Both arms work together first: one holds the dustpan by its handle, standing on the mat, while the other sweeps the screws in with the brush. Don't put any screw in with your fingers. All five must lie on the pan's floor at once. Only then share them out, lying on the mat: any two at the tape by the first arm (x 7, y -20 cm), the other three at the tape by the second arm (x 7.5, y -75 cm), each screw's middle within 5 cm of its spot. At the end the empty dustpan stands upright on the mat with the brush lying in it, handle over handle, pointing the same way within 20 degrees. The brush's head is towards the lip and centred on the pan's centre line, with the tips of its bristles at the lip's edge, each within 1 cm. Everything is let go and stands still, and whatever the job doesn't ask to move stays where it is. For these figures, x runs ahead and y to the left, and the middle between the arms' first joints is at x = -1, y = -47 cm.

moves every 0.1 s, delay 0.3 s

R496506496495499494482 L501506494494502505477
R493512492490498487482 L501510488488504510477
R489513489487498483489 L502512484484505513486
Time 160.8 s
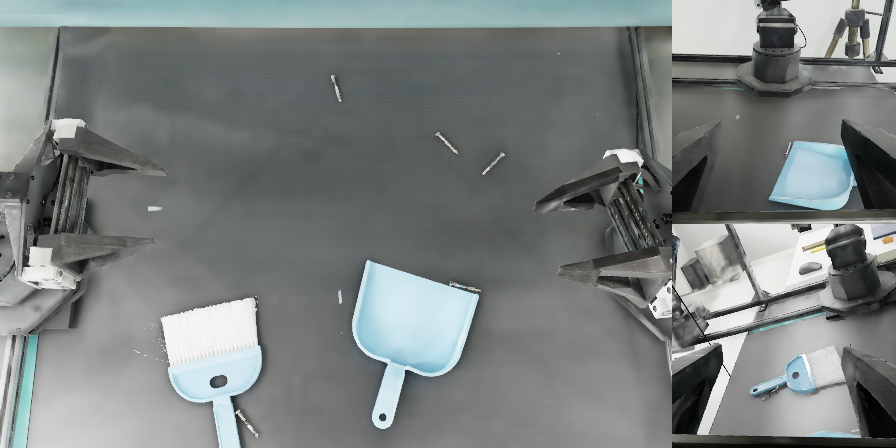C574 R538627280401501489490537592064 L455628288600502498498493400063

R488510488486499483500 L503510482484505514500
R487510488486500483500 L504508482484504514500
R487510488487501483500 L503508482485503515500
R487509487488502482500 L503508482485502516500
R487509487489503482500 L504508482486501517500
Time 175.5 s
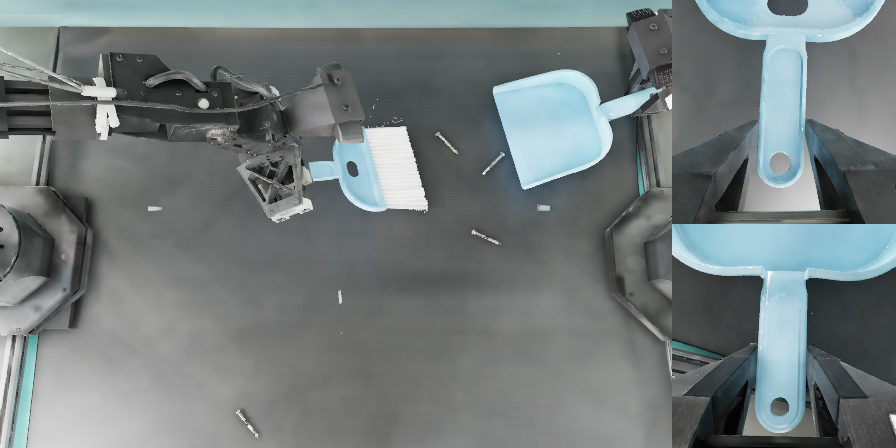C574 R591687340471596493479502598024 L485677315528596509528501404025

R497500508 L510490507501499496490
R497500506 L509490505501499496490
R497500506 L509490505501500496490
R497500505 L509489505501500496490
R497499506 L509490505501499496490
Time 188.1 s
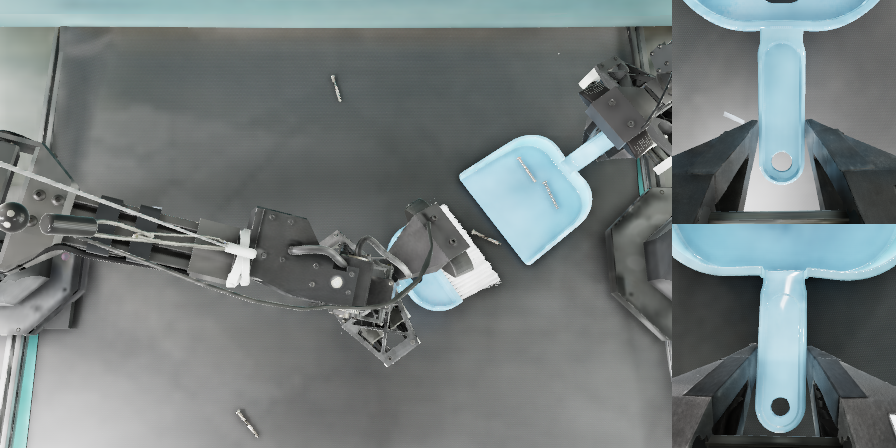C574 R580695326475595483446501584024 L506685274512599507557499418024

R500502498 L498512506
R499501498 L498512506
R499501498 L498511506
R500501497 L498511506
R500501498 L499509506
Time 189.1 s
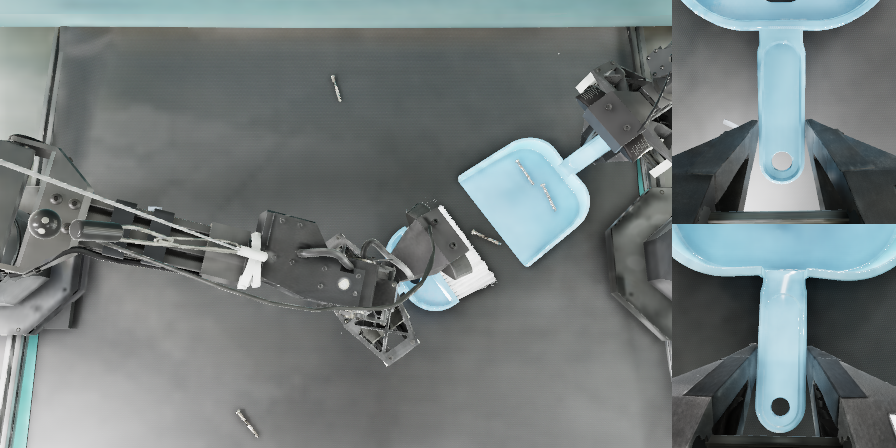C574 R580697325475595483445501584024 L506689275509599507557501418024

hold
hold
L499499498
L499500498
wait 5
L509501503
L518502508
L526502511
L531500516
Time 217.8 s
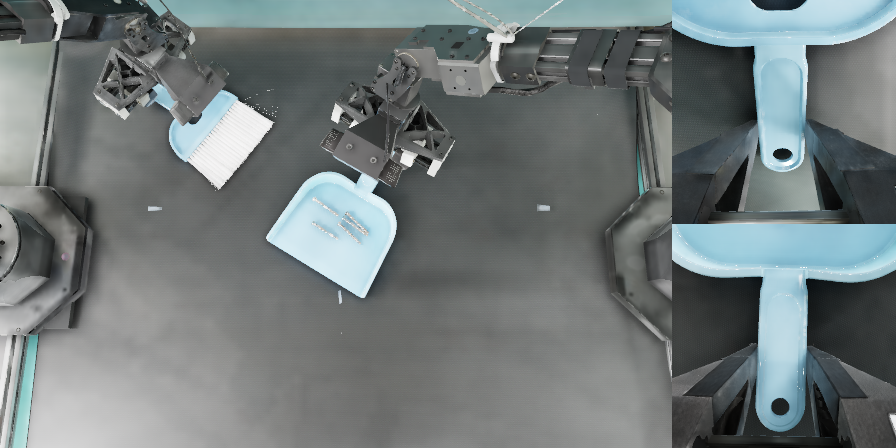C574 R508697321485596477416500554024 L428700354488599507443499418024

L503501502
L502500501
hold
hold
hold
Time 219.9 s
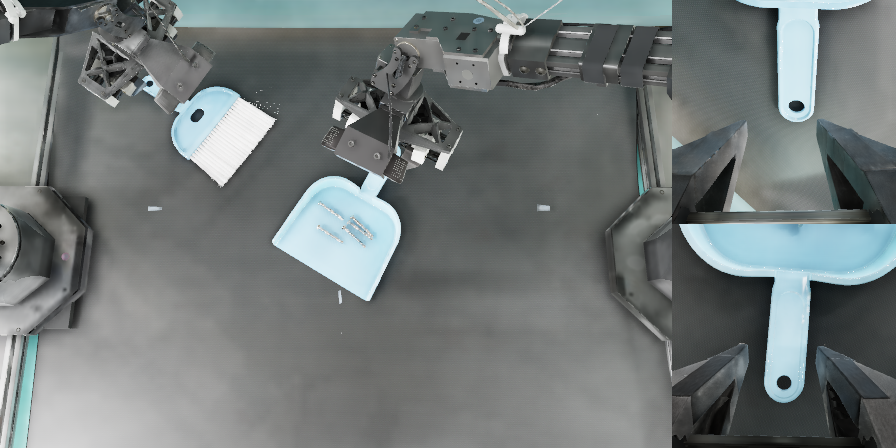C574 R509688318492597477411503545036 L429685354500598518444515419037

R494498487505477500500 L472497465486498501500
R494499485505476500500 L472498464485497501500
R494501485505476500500 L481500476490497501500
R495501486505476500500 L490502487494498501500
R495502486505477500500 L495503493497500501500
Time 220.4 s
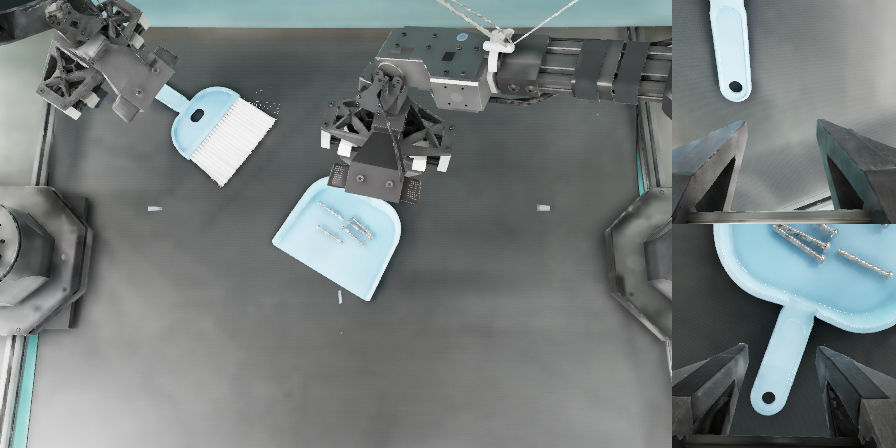C574 R508686313497598481402501520036 L422680344500600508445507417037

R495501486505477501500 L496503495
R494502486505477501500 L496504496
R494501486506476501500 L496503497
R494502487506476502500 L497503497
R494501486505476502500 L499502498
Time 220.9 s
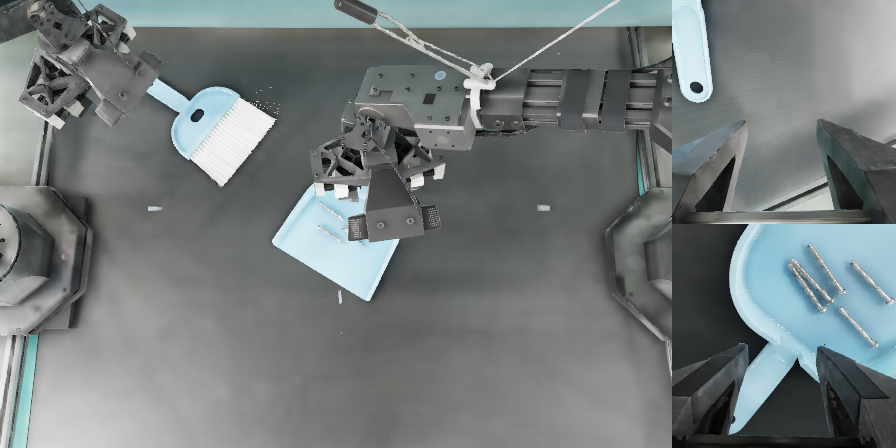C574 R506688306503599488402501481036 L419679340500600502446502416037

R496501492503485502500
R497501494503487501500
R497502494503486501500
R497502493503485502500
R498501494502490501500
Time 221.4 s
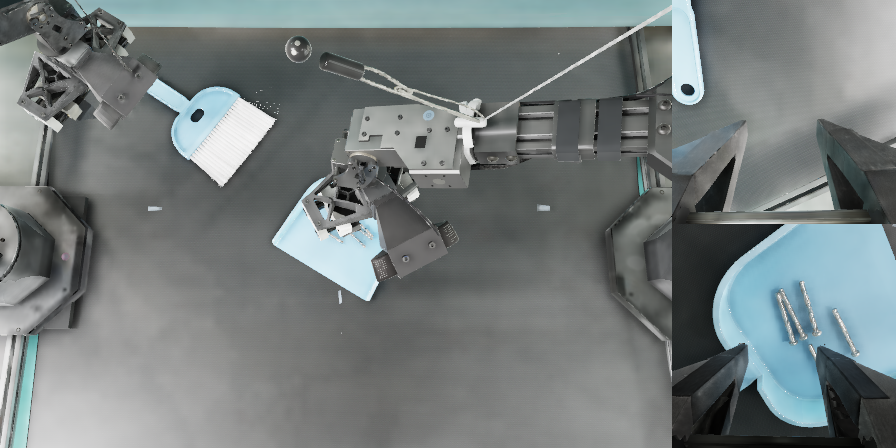C574 R504688301503600495412500453036 L418680340499600501447501415037

R499501495502491501500
R500502495502490501500
R499501494502488501500
R500502493502488501500
R502502496502492500500
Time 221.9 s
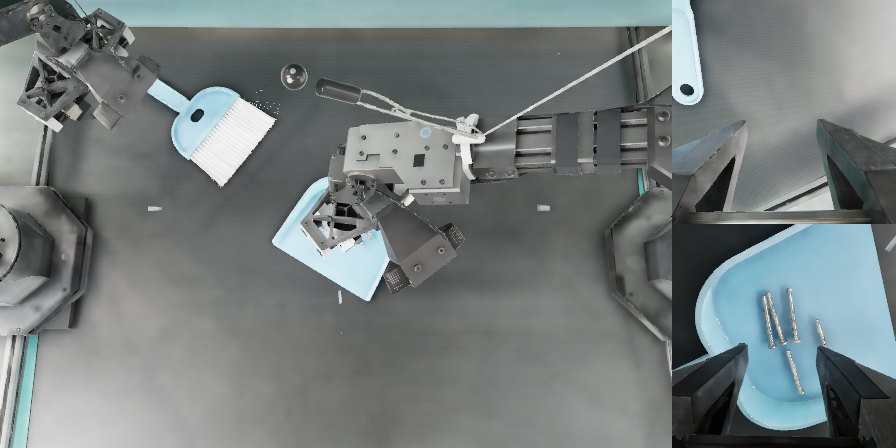C574 R503689298501600498421500439036 L418680340499600501447501416037

R503502499501496500500
R504501501
R504501502
R504501502
R504501502
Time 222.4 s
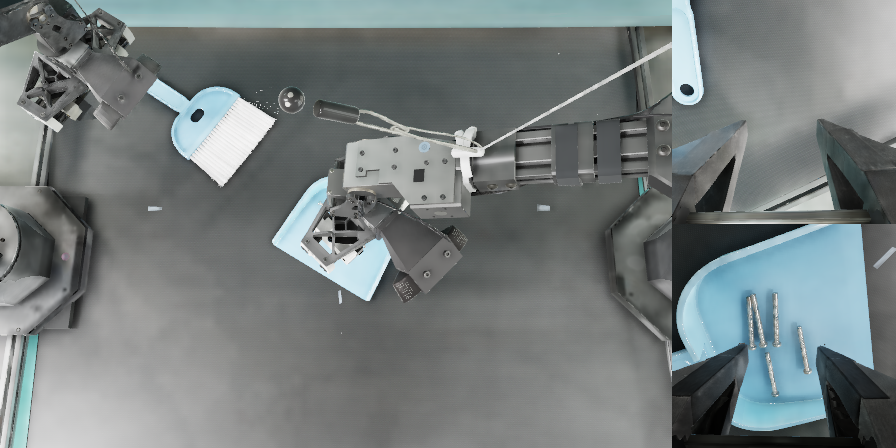C574 R502689296499600500427499431036 L418680340499600501447501416037

R502499502
R501498502
R500498501
hold
R500498501
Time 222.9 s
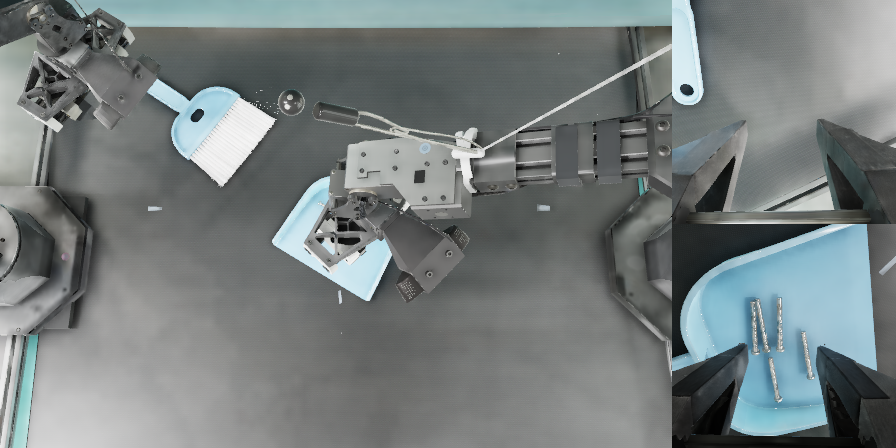C574 R503690296500600500428500431036 L418680340499600501447501416037

hold
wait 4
R500511500500499500473
R500520501501498500473
R501524501501497499483
R503527500500498498500
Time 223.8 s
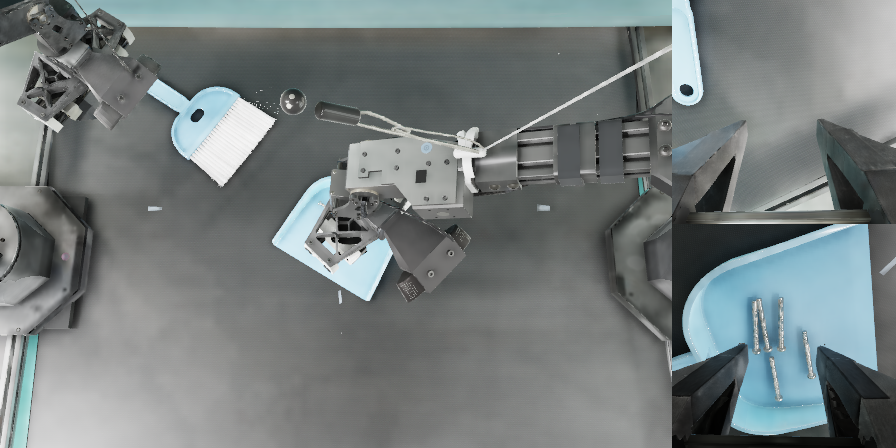C574 R503690296500600500428500430031 L418680340499600501447501416037

R502524499
R502522499
R502519499
R503517498
R502516499
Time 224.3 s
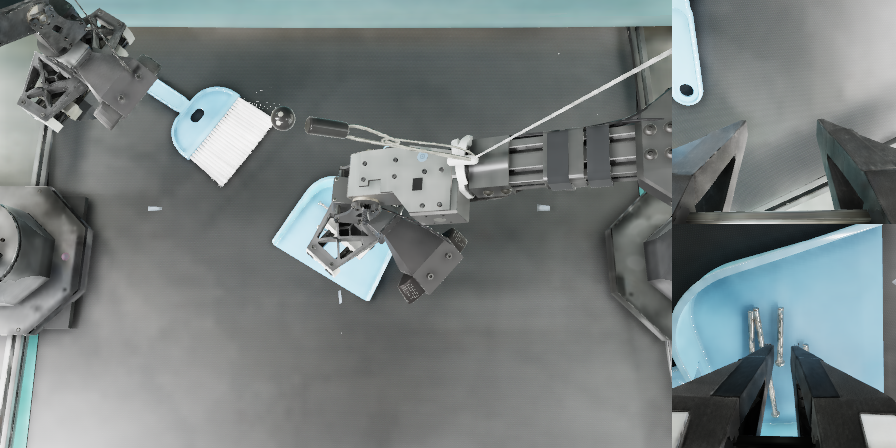C574 R502696297498600501430499429008 L418680340499600501447501416037

R501515499
R500515499
R500516499
R500513499
R500509499
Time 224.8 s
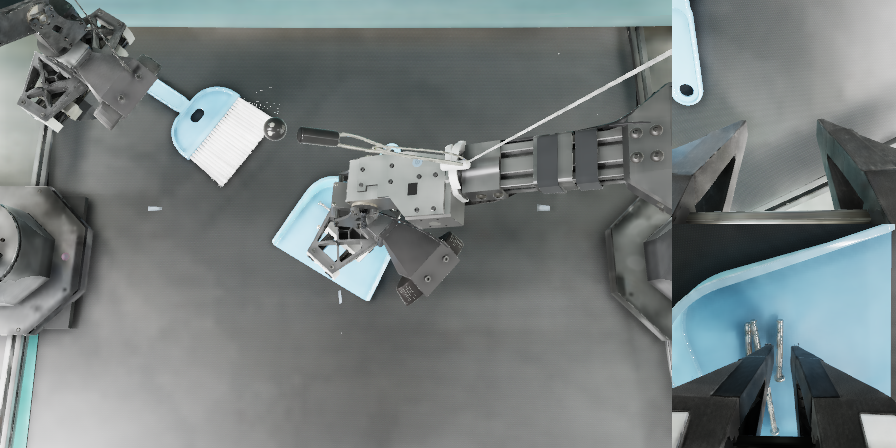C574 R502700297498600501430500429008 L418680340499600501447501416037

R501507499
R499506499
R500506499
R500507498
R499505499
R499502499
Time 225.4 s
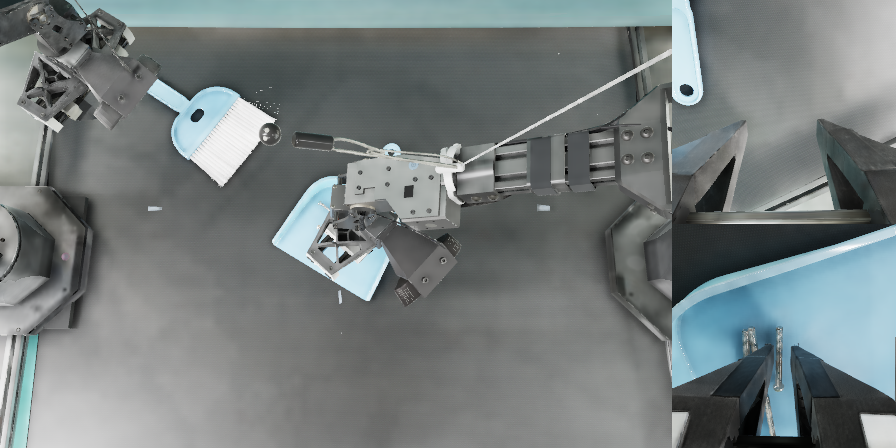C574 R502702297499600501430500429008 L418680339499600501447501416037

hold
hold
hold
hold
hold
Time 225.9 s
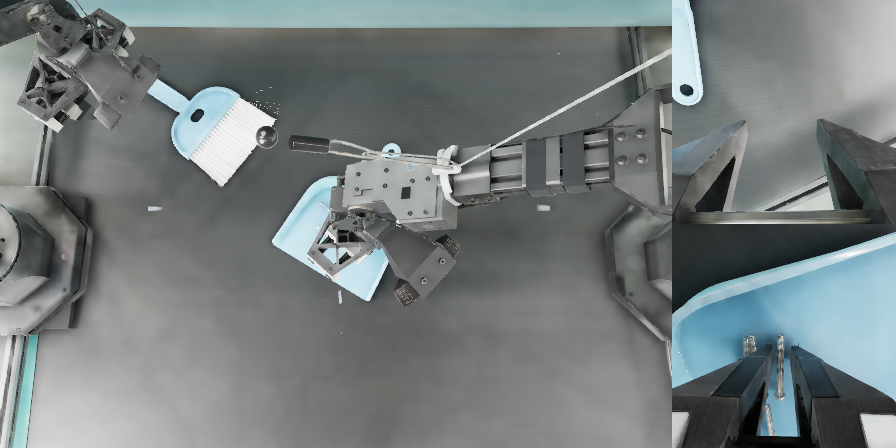C574 R502703297500600501430501429008 L418680339499600501447501416037

R500501500500500500492
R500501500500500500492
hold
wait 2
R501486500 L509500496
R500470500 L519501492
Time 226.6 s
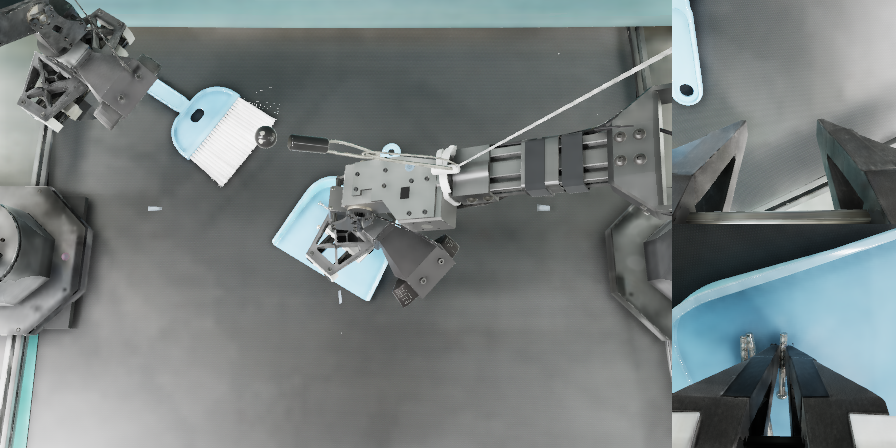C574 R502703297500600501430500429002 L418680339499600501447501416037

R500460500 L525501489
R507455502501499504499 L533500488
R516456503501498506499 L538500488
R528471505501498504499 L542499486501502498500
R537485507500498501499 L544499485501502498500
R541495509 L543500485
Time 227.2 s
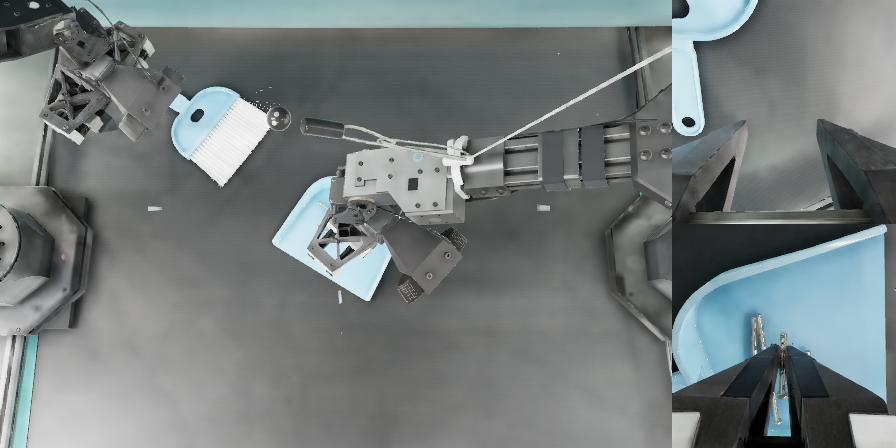C574 R504694296500600501431501428002 L426682335498600500448499415037

R543498509500499499499 L544500485
R543498508 L543499485
R543499507500499499499 L544498484501502498500
R542500507 L544498484501502498500
R543501508500499499499 L544498483501502498500
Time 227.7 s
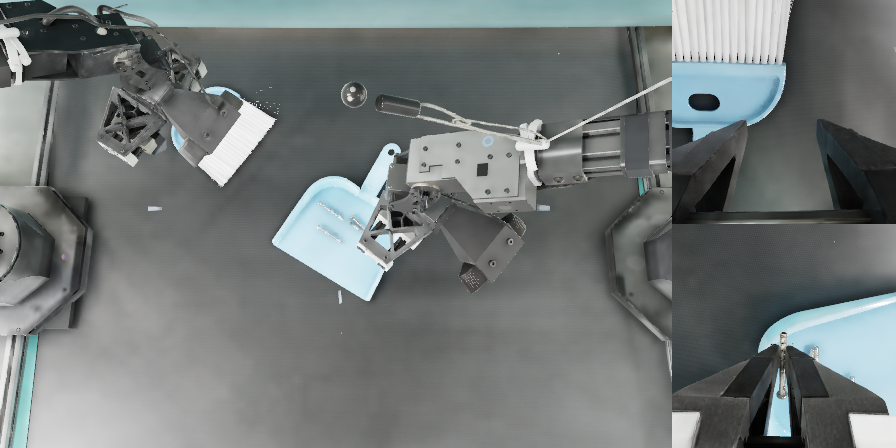C574 R519690298499600501434500425002 L442683329498600500447499415037

R543502508 L543498483501502498500
R544502508 L544498483
R543502507501501500499 L543498483
R544503507 L544497483
R544504506501501501499 L544496482
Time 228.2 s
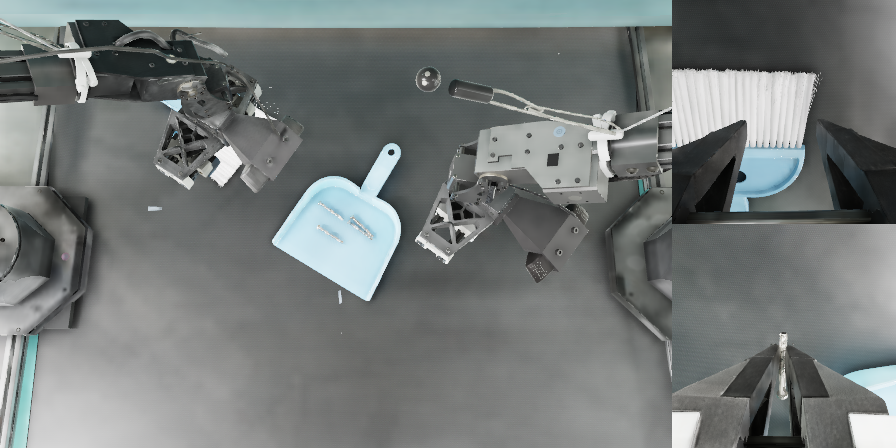C574 R537691301500600500436500423002 L460685321498600500446499416037

R544505507 L544496482501502498500
R544506506501502502499 L544496482501502497500
R543506506501503502499 L542495482501502497500
R531505504 L530493487501501497500
R527505503500503500499 L527493489
